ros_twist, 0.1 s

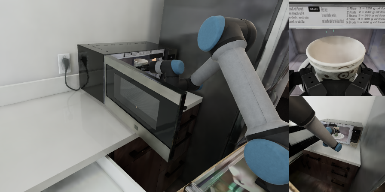R 855 22 197, 95 18 -26, 19 -98 0, 76. Camera -23 664 504, 71 -57 -42, -59 -80 10

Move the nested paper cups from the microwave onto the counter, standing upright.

twist: {linear: {x: 0.000, y: 0.000, z: 0.000}, angular: {x: 0.00, y: 0.00, z: 0.00}}
gripper: {position: 0.076}
